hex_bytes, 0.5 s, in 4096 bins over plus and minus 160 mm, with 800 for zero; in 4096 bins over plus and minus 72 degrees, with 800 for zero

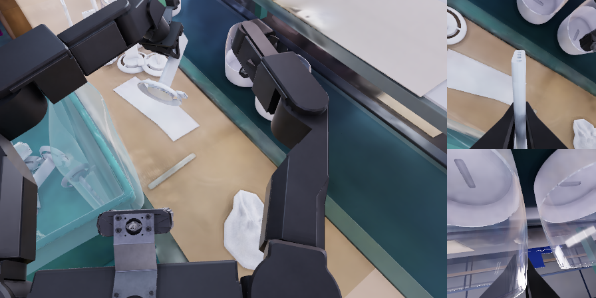R 170 621 814, 37 78 50, -68 -14 72, 8. L -111 529 697, 31 90 29, 90 -18 -40, 10. Camera 778, 2 80 60, 100 -3 0

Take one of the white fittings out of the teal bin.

7FF81C7F6800800800FFF7FB7EE7FE8007FD806FFD
